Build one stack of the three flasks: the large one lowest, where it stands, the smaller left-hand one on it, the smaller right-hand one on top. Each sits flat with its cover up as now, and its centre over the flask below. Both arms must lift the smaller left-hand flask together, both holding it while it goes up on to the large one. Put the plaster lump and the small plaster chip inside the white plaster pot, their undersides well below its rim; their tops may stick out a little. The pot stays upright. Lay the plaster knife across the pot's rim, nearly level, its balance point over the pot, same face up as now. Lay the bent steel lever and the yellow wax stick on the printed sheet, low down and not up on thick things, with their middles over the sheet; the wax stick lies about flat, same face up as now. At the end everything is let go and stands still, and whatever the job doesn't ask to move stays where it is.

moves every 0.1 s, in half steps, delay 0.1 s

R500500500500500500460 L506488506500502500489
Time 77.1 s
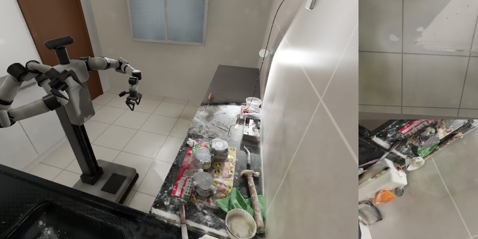C534 R381598454574562474558460571089e283628450 L421680558498600499527501596089e381621633

R500498500498500501460 L511474515500502500489
R501498502497500499465 L525448530501504497469e510414511
R500498500500500500485e511510496 L535434543503506495476e510390511
Re513510496 L535438541504504494476
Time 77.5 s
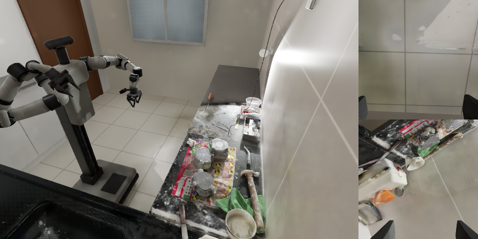C534 R381599454574562474558460571041e283628450 L423673561498600498530502595059e382614634

L525456530503502497491
L509482514500500500495
R501504502 L504496505
hold
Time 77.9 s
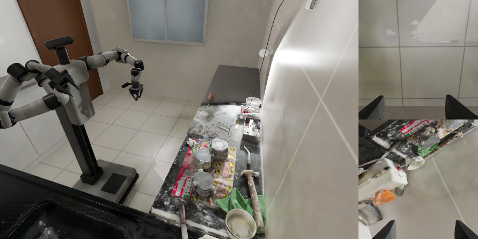C534 R381598454574562474558460571040e285629449 L426666565500600500532500595041e382603635

hold
R500502500e502502499
R503500501504498499500e502504499
R506496504508496497500e504504499
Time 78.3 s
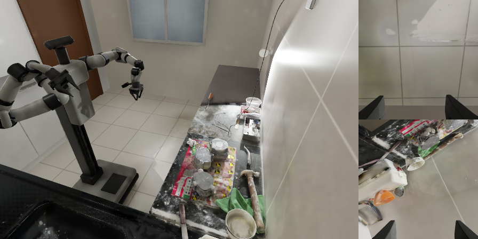C534 R381598454574562474558460571040e285629449 L426666566500600500532500595041e382603635

R510490505513496494500e507504496
R513486508518494492500e509506495
R516482510524490490500e511506494
R516476511527490487500e513506494
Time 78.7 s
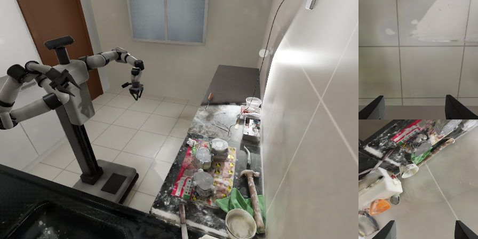C534 R383598456576562483555453569040e286630448 L426666566500600500532500595041e382603635

R518468509531490486500e516508492
R520462510535488484500e520508489
R521456512539486483500e522508489
R521450512540484481500e524510490
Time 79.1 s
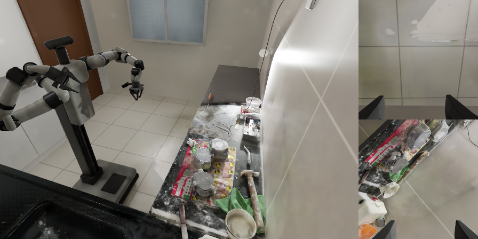C534 R387594458581558502545435561040e290632446 L426666566500600500532500595041e382603635

R522446510544484481500e528510489
R521438508548484480500e530508488
R521432506550482479500e534508487
R520428504553480481500e537508486
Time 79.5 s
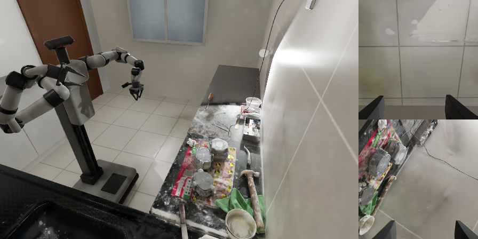C534 R392585461585544529531414541040e295633444 L426666566500600500532500595041e382603635

R521422501554480480500e539506485
R520418498557480481500e542504486
R522418495558478483500e546502487
R525416492560478484500e548500486
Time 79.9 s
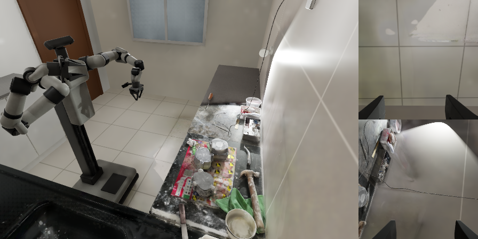C534 R397572462582519554518402508040e303634441 L426666566500600500532500595041e382603635

R527416491561478488500e551498488
R530418488561476493500e555494488
R534422489559474495500e558492489
R542426493560474497500e559488489
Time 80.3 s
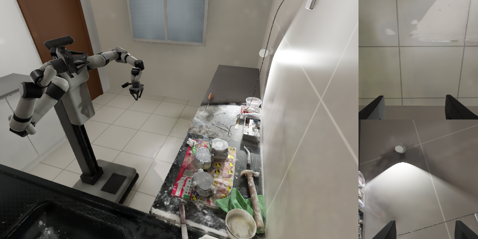C534 R404557462571489570516406469040e314634439 L426666566500600500532500595041e382603635

R549432501558472504500e561484493
R557438507556472509500e563480494
R563444517553472514500e562476496
R568454533549472520500e563472498
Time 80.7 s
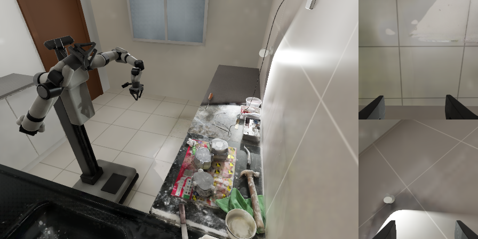C534 R415547464557463573531427439040e326631437 L426666566500600500532500595041e382603635

R574466547544472525500e561468501
R576474564539472529500e562464503
R577488582532470534500e561460507
R575498600525472538500e560456510
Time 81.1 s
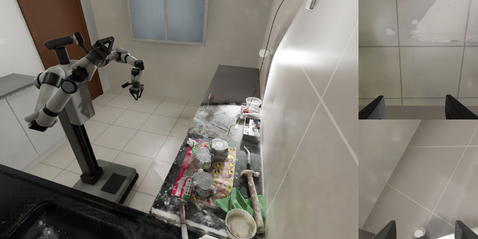C534 R430543477550453572558456431040e338625438 L426666566500600500532500595041e382603635

R570512616518474542500e557454513
R560526632512474544500e554450516
R549544644505476547500e550448517
R539562649495478550500e547446520
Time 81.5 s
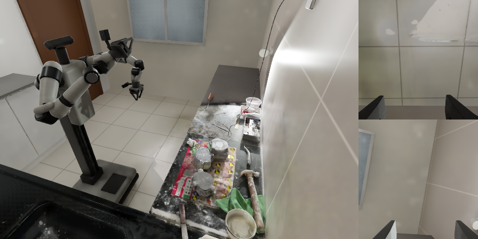C534 R443549503548460578581486443040e349616440 L426666566500600500532500595041e382603635

R523576653487480549500e544444524
R507592649480484549500e538444525
R493610644475486546500e534444527
R479624629468488544500e530444528
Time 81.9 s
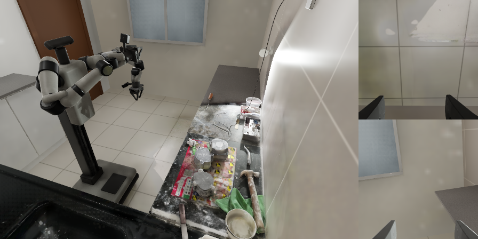C534 R446568535546485588589512456040e357605445 L426666566500600500532500595041e382603635

R467638612462490544500e526444529
R455644593459492541500e523444530
R446652573456494538500e519444532
R442656547451496535500e515446533
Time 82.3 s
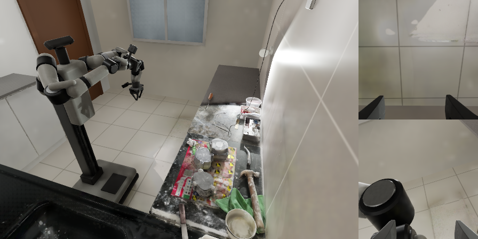C534 R436597558536522591586530459040e362595451 L426666566500600500532500595041e382603635

R440654522447498530500e511448532
R439648499447498526500e508450531
R437642476447500524500e506454530
R441632456446502522500e504456530
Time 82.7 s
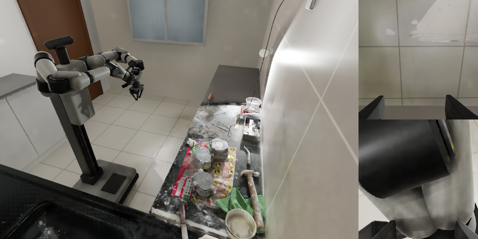C534 R421630562524561575581531450040e364584457 L425667566498600501532500595041e382603635

R430644435443500525500e501462529 L508488497
R441616429449500519500e501464527 L501496497
R500500500500500500500 L501490491
R500500500500500500500 L499488490
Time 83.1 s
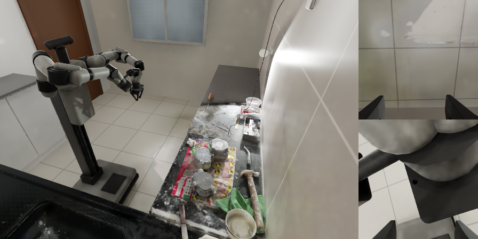C534 R415641558518574565578529445040e364579461 L427668567500600503531497595041e382603635

R496520493491500503500 L499484485494500502500
R497516492492500503500 L499490492
R503504497 L498496494 B505499501
R499506498 L496498493 B510498502
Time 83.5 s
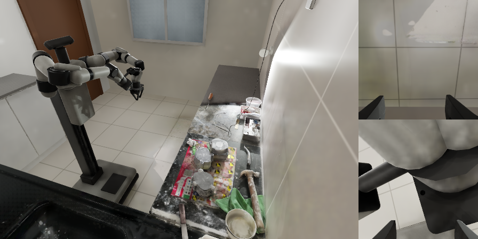C534 R415640558518574565579529445040e365579460 L427666567500600501531499595041e383603635

R499506498 L496498493 B515497503
R499506498 L496498495 B518495503
R501506497 L496498495 B518495503
R499506498 L496498495 B518494503
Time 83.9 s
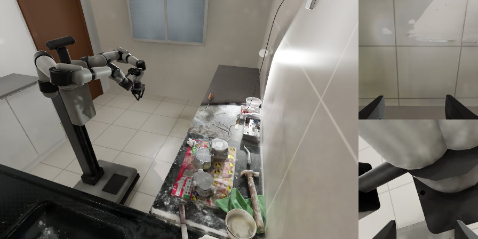C534 R418640557518574565579529446040e367579459 L430666566500600501530499595041e385603634

R499506498 L499500496 B518495503
R499504498 L499498496 B519495504
R499504498 L499498496 B519495504
R499504498 B519494504
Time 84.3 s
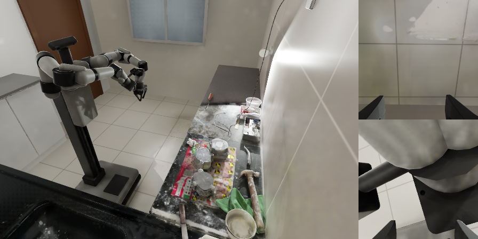C534 R422640555517574564579529446040e372579457 L434666564500600501530499595041e388603632

R500504500 B519494503
R499506498 B518494503
R499506498 B518494503
R499506498 B518495504
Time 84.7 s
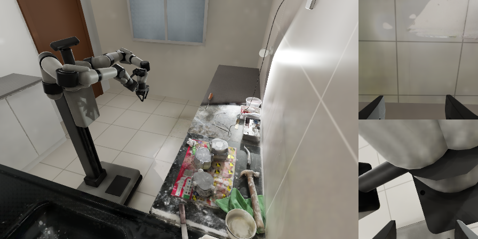C534 R426640553517575565580529447040e377579455 L438666562500600501529499596041e392603629

R499506498 B519495504
R499506498 B519495503
R499506498 B519495503
R499506498 B519494503
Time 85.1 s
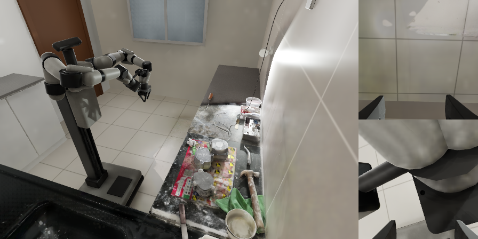C534 R431640552516575565580529447040e382579453 L442666560500600501529499596041e396603627

R499506498 B519494504
R500506500 B519494504
R500506500 B518494503
R499506498 B518495503
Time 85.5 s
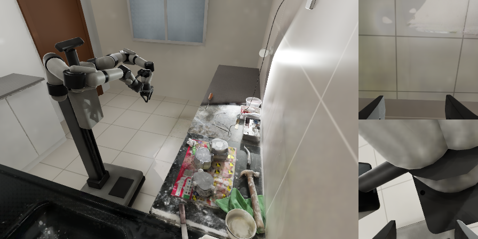C534 R435640550516575565580529448040e387579451 L446666558500600501528499596041e399603625

R499506498 B518495503
R499506498 B519495504
R499506498 B519495504
R499506498 B519494504
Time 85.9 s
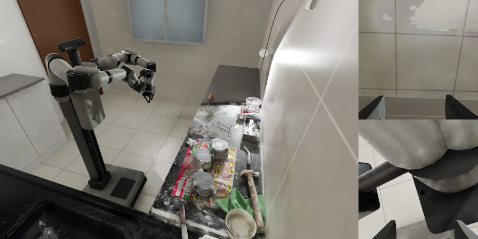C534 R439640548515575565581529448040e392579449 L450666557500600501527499596041e403603623

R499506498 B519494503
R499506498 B518494503
R499506498 B518495503
R499506498 B518495503
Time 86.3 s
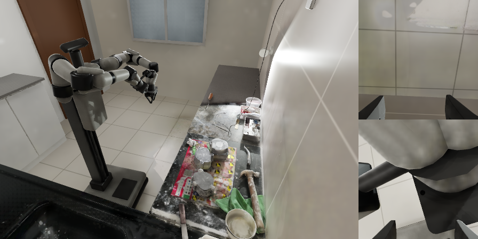C534 R443640546515575565581529449040e397579446 L454666555499600501526499596041e407603621

R499506498 B519495504
R499506498 B519494504
R499506498 B519494504
R499506498 B519494503
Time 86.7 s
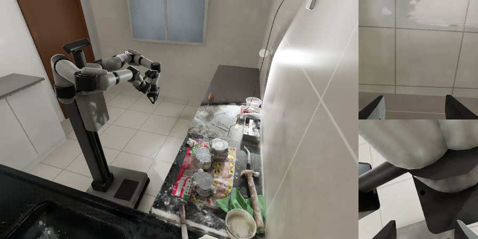C534 R447640545514575565581529449040e402579444 L458666553499600501526499597041e410603619

R499506498 B518495503
R499506498 B518495503
R500506500 B518495504
R499506498 B519494504
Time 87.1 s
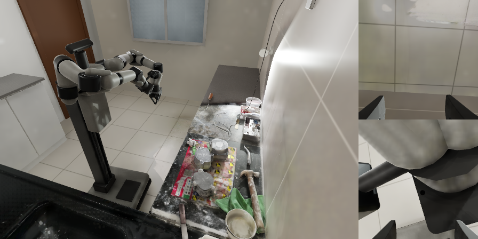C534 R451640543514575565582529450040e406579442 L463666552499600501525499597041e414603617

R499506498 B519494503
R499506498 B519494503
R500506498 B519495503
R500506500 B518495504
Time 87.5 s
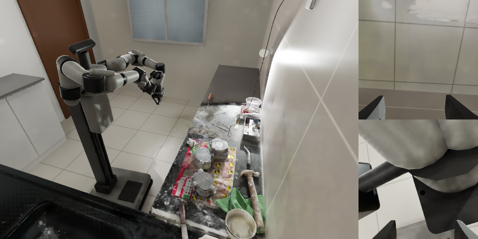C534 R456640541513575565582529451040e411579440 L467666550499600501524499597041e417603615

R500506500 B518495504
R500506498 B518494504
R500506498 B519494503
R500506498 B519494503
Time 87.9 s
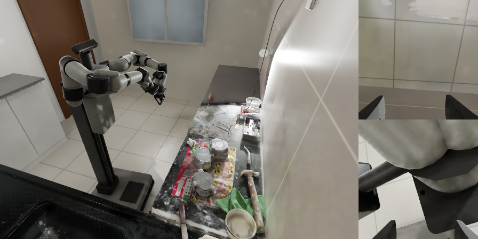C534 R460640540513575565583529451040e416579439 L471666549499600501524499597041e421603614

R500506498 B519495503
R500506498 B519495504
R500506498 B518495504
R500506500 B518494504
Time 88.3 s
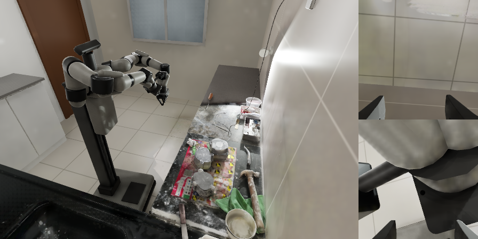C534 R464640538512575566583529452040e421579437 L475666547499600501523499597041e425603612

R500506498 B518494503
R500506498 B518494503
R500506498 B519495503
R500506498 B519495504
